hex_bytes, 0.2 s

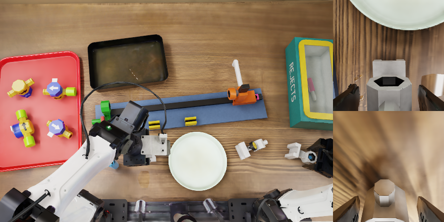R 452 888 134, -37 92 13, -35 -1 -94, 57. L -59 837 146, 34 94 1, 6 -1 -100, 57. Camera 906, 0 95 31, 100 0 0

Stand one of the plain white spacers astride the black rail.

7FA7F980080A7F68006E78058027FC80080080067B
